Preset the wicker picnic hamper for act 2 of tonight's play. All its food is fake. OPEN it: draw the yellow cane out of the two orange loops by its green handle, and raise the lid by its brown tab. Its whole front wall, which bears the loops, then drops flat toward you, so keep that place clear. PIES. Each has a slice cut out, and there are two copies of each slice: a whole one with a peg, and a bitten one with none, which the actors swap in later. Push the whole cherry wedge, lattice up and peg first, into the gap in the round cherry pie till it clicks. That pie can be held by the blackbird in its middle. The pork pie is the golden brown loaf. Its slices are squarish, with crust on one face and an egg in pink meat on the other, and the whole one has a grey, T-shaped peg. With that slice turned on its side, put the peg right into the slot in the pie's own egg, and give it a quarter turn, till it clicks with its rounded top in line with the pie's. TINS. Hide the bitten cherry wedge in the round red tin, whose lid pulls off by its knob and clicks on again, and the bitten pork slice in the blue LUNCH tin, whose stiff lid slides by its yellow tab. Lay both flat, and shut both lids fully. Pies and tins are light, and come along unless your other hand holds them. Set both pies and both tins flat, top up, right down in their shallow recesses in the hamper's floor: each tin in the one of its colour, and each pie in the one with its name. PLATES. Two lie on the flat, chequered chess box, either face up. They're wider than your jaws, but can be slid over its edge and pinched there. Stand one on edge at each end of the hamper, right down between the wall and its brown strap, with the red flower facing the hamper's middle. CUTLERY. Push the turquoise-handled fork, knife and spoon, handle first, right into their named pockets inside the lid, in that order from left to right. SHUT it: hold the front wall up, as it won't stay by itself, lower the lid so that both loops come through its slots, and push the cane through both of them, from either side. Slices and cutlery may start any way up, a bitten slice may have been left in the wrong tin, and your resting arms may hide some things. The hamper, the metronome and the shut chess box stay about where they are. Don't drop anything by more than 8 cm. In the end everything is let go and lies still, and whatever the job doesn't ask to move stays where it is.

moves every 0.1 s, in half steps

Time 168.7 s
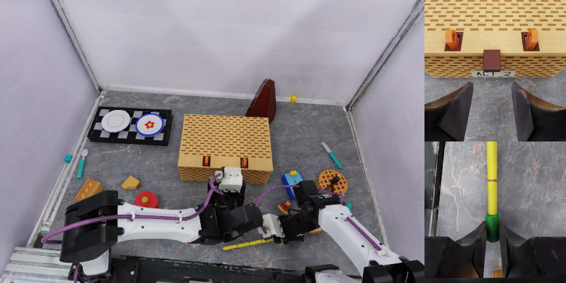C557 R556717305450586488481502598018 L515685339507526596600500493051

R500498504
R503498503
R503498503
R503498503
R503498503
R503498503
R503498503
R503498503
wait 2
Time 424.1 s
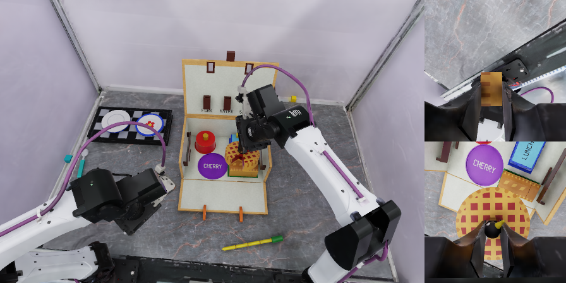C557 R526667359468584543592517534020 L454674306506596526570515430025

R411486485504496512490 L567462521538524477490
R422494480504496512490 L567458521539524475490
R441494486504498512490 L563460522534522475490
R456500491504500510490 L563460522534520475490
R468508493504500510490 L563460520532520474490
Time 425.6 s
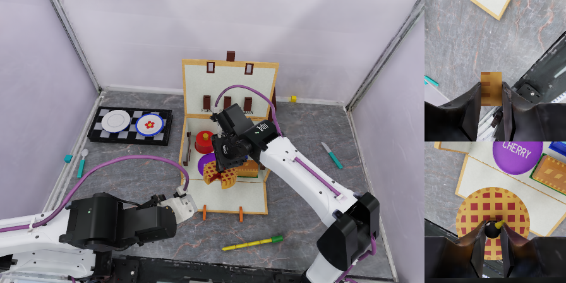C557 R511677349465588533590522537020 L467668306525584548545533417025

R488466508514500512490 L536470513510504480490
R488466508514500512490 L535472510510504480490
R490466509514500512490 L535472510510504480490
R491466507514500512490 L535472510510504480490
R491468507512500512490 L533474509508504482490
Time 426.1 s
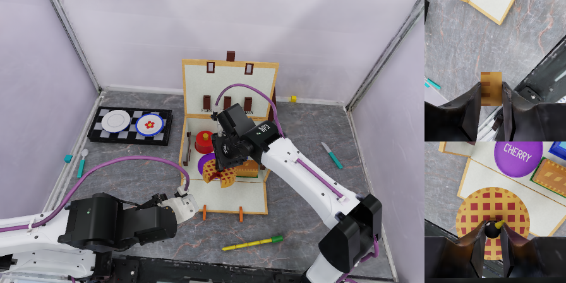C557 R511675350463586536590523538020 L469667307529582550545534418025

R491476505510500508490 L526478506506502485490
R491488505504500506490 L516488504504502491490
R495502502 L508496501
R498508499
R500508500
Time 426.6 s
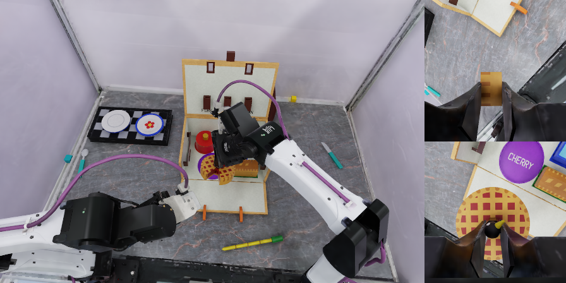C557 R509672350460583539589525539020 L471664308534579552546534418025

R502508501 L496504498
R502506501 L496504498
R502506501 L496504498
R502506501 L496504498
R502506501 L496504498
R502506501 L496504498
R502506501 L496504498
R502506501 L496504498
R500514496 L512496496509510499490
R498520490496498498490 L529488493519522497490
R498518490 L542480492528532496490
R496508494 L551476497533534494490
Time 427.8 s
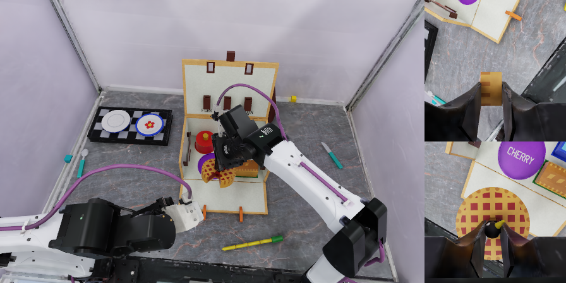C557 R510674349461584537589525538020 L475662306541575552536539415025

R494500500 L553474503535534493490
R494498500 L557472504538534492490
R494498500 L558470502539536490490
R494498498 L560468501539536490490
L560466501540536488490
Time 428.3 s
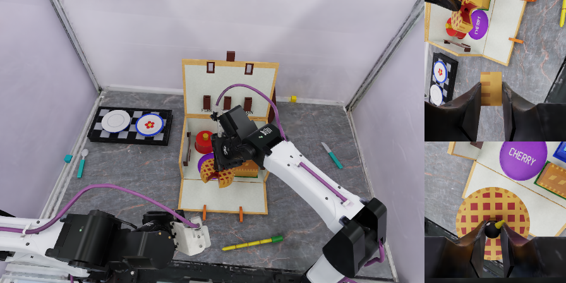C557 R509674349460584537589525539020 L483659304555563554519553418025

L563466500540536488490
L563466500540538488490
L563466500538538486490
L563468504538540486490
L563470504538542486490
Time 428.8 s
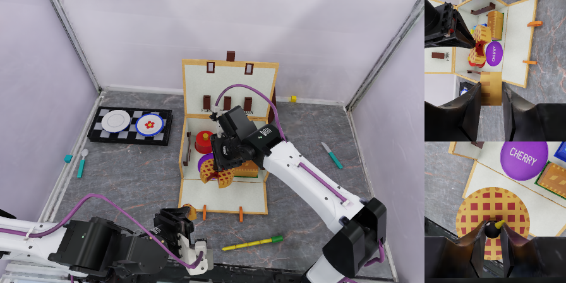C557 R509675349460584537588525539020 L492655304572547551503572430025

L565474505537544483490
L564478507537546483490
L561486515538548481490
L559490520538550481490
L552502530539550479490
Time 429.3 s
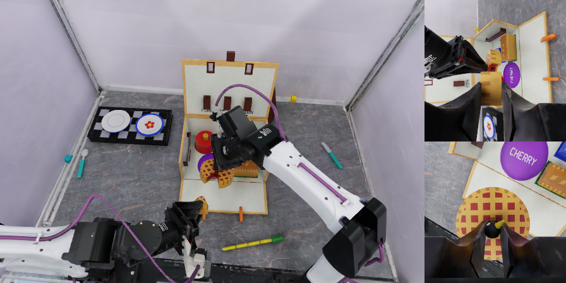C557 R509675349460584537588525539020 L498657308583536544492584446025

L546510534537550479490
L537520537533544483490
L529520534528538485490
L526504520521532485490
L524506514516526487490
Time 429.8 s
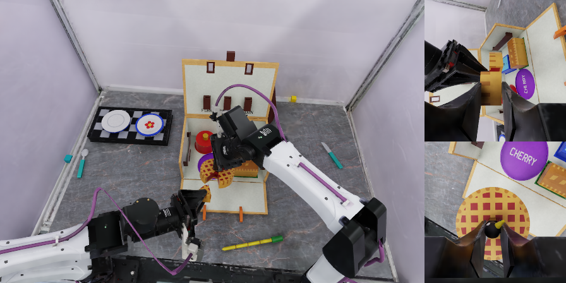C557 R509675349460584537588525539020 L500666319589529535486591461025

L521508513512522488490
L515512515508518490490
L512510512508514492490
L513504510506512492490
L514500508506512492490
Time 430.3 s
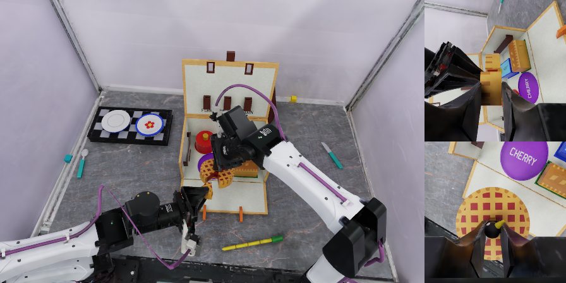C557 R509675349460584537588525539020 L502670323591527531484593466025

L512504512503508493490
L511504511502508494490
L510502506502508494490
L510502508502508494490
L511502511502508494490
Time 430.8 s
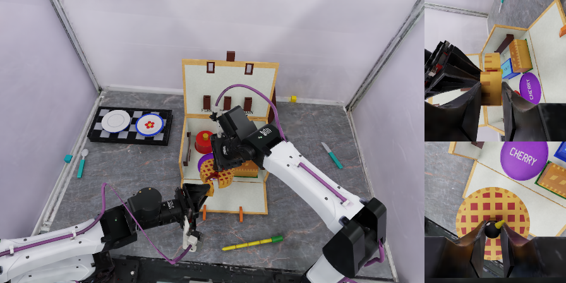C557 R509675349460584537588525539020 L502671326592526530484593467025

L511502509500506494490
L508500506500506494490
L509494499501506492490
L507492499501506492490
L504496500500506494490
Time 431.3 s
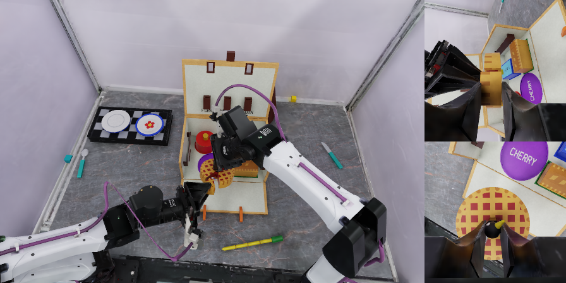C557 R509675349460584537588525539020 L503672327592526530485593467025

L504498500500506494490
L503500499500506496490
L503500497
L503498497
hold
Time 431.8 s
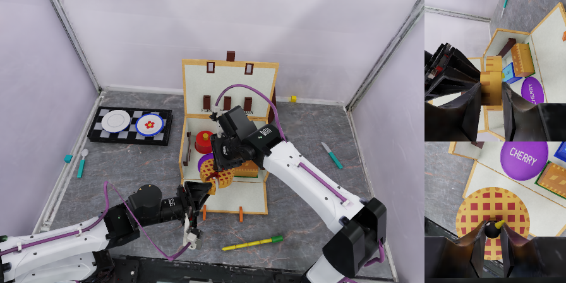C557 R509675349460584537588525539020 L504671327593523527486594467025

hold
hold
L497504501
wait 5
L500504504
L502508510500496500490
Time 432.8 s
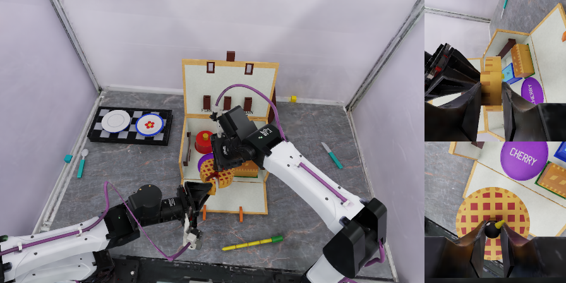C557 R509674349459584537588526539020 L504672327593523527486593467025

L505510515
L506510518
L503500514
L503492508
L504490502
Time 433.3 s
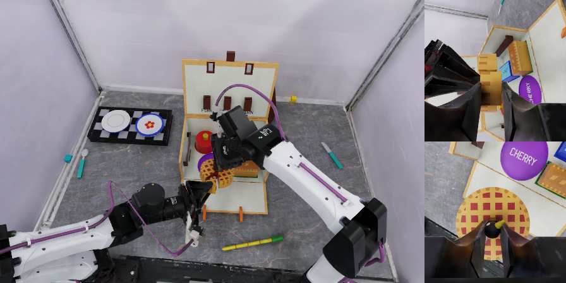C557 R509674349459584537588526539020 L504674329593525528485593466025

L502490501
L502492501
L502494501
L502494501
L502496501
hold
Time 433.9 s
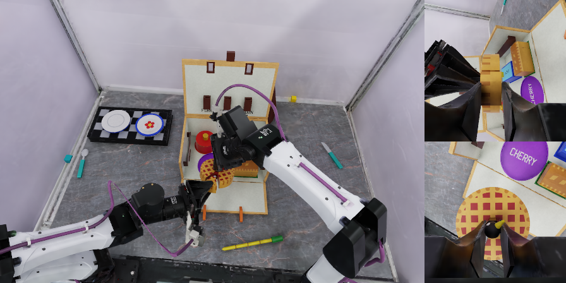C557 R509674349459584537588526539020 L504673329593523529487594467025

hold
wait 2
L503500499
L504500500
L505500504
L506500507
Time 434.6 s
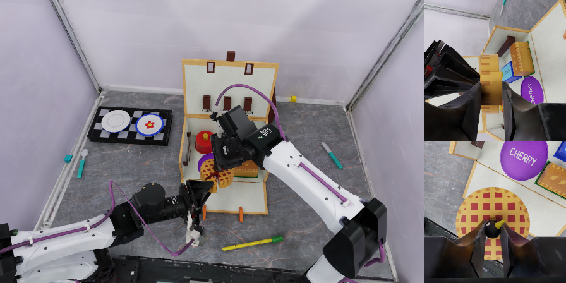C557 R509674349460584537588525539020 L505674329593524529486593467025

L506498511
L506500516
L506504518
L507506520
L505508519
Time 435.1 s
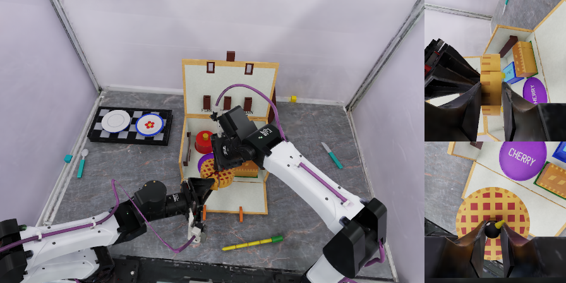C557 R509674349460584538589525539020 L506674332593522529488594469025

L505506515
L504506517
L505508519
L505508519498498506490
L504506517496496505490
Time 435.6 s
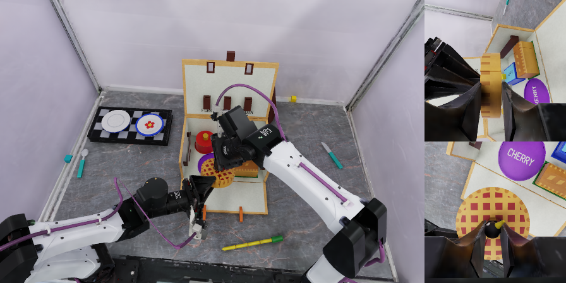C557 R509674349461584538589524538020 L507675334594521528488594469025

L502504512496496505490
L500504511496496505490
L500504511496496505490
L500504511496496505490
R497500497 L500504511496496505490
R495500496 L499504508
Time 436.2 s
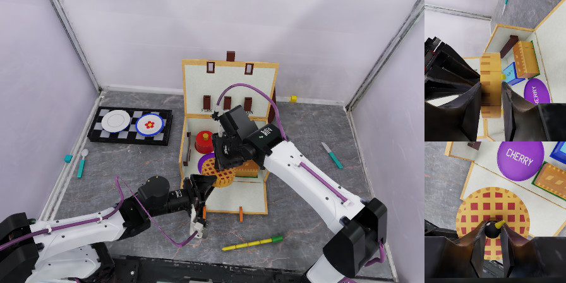C557 R510674350461584538589524538020 L507675334593522528487594469025

R493500495 L498504506
R493500495 L497504503
R493500495 L497504503
R493500495 L497504503
R493500495 L497504503
R493500495 L497504503
R493500495 L497504503
R493500495 L497504503
R493500495 L497504503
R493500495 L497504503
R493500495 L498506506
R493500495 L500506511
R495500496 L501506509
R495500496 L501506509
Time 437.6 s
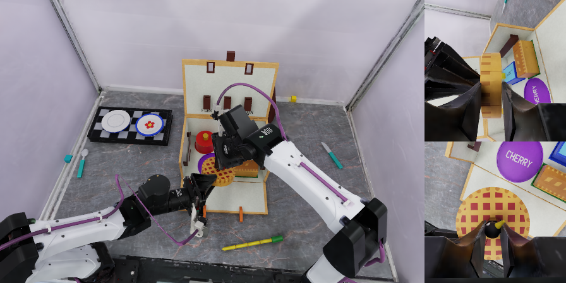C557 R510674350461583539589524539020 L507675335593523528486594468025

R496502494 L501508507
R495502491 L500508506
R495502491 L500508506
R495500491 L500508506
R495500491 L500508504
R495502491 L500508504
R495502491 L500508504
R495500491 L500508504
R495500491 L500508504
R495502491 L500508504
R495502491 L500508504
R495500491 L502508510
R495502491 L504510512
R495500491 L504510512
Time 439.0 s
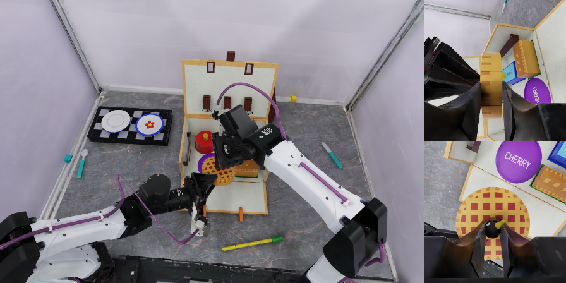C557 R510674351461583539589523539020 L508675335593523528486594468025

R494502489 L502510510
R492500488 L501510509
R492500488 L499510508
R492500488 L499510508
R490500487 L499510508
R490500487 L499510508
R492500488 L499510508
R492500488 L499510508
R493500486 L499510508
R493500486495500502490 L499510508
R491500485 L499510508
R493500486495500502490 L499510508
R493500486495500502490 L500510506499500502514
R491500485495500502490 L500510506499500502512
